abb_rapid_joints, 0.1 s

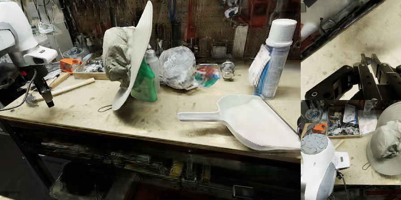R joints -10 -6 2 -152 1 148 27, 424 -51 45, 1 1 -100, 58 82 2, 14. Camera -21 -613 430, 77 28 -57, 28 -95 -9
MoveAbsJ [-9.8,-6.3,2.5,-151.6,0.6,148.0,26.9], vmax, fine, tool0;
g_MoveTo 13.8;

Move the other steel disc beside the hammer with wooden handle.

MoveAbsJ [-7.3,-11.6,4.3,-153.4,0.1,144.1,25.1], vmax, fine, tool0;
g_MoveTo 0.0;
